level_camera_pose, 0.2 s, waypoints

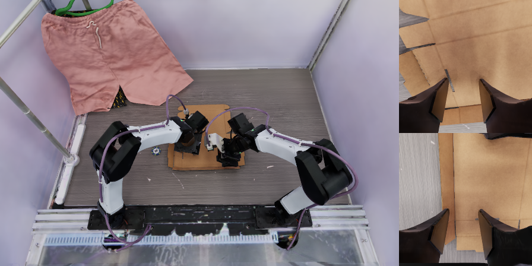R 83 898 393, -60 80 0, -3 -2 100, 45. L -59 926 443, 3 94 34, 98 3 -18, 49. Camera 944, -1 87 50, 100 1 0
R521725348440580500497498600045 L485731361503594534598503482049

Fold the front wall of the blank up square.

R520723344439579510497485599045 L487736362505594535599501484050
